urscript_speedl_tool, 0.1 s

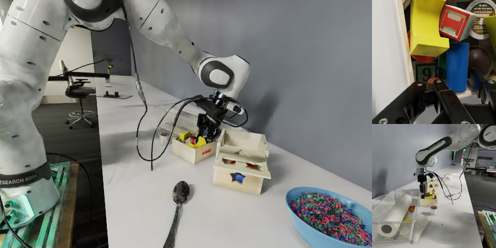R 86 305 717, -32 94 12, -57 -30 77, 38. Camera 360, 2 32 95, 100 -5 0

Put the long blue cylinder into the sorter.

speedl(in_tool([-0.004, 0.006, -0.003, 0.00, -0.02, -0.01]), a=5)
rq_move(145)
